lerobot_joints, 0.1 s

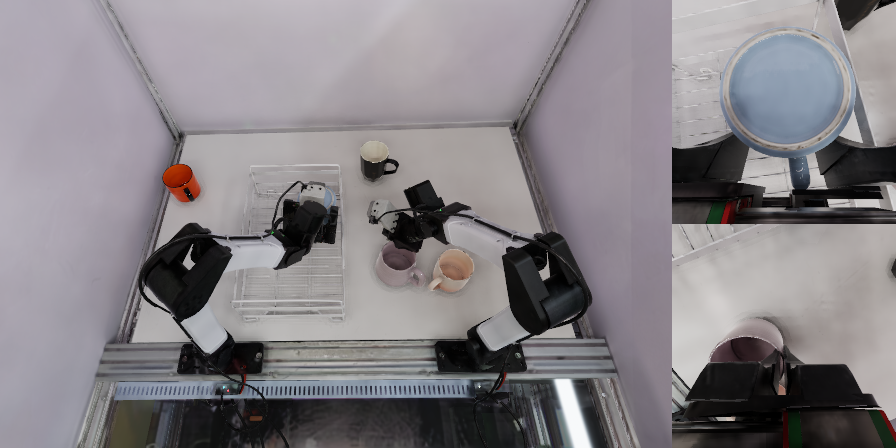R joints 25 87 48 -24 -20 -42, 281 -135 68, 26 49 -83, 94 -32 10, 5. L joints -41 98 43 15 -28 -16, 349 93 65, 82 -11 -56, -17 -98 -6, 88. Camera -180 -4 953, 51 3 -86, 0 -100 -4
{"right_j1.pos": 25.5, "right_j2.pos": 86.9, "right_j3.pos": 48.4, "right_j4.pos": -23.5, "right_j5.pos": -19.7, "right_j6.pos": -42.2, "right_grip.pos": 5, "left_j1.pos": -41.3, "left_j2.pos": 97.7, "left_j3.pos": 43.5, "left_j4.pos": 14.5, "left_j5.pos": -27.5, "left_j6.pos": -16.3, "left_grip.pos": 100}

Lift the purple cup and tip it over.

{"right_j1.pos": 25.6, "right_j2.pos": 85.2, "right_j3.pos": 51.3, "right_j4.pos": -27.9, "right_j5.pos": -19.6, "right_j6.pos": -41.9, "right_grip.pos": 0, "left_j1.pos": -43.0, "left_j2.pos": 92.6, "left_j3.pos": 43.1, "left_j4.pos": 12.5, "left_j5.pos": -28.7, "left_j6.pos": -16.7, "left_grip.pos": 100}
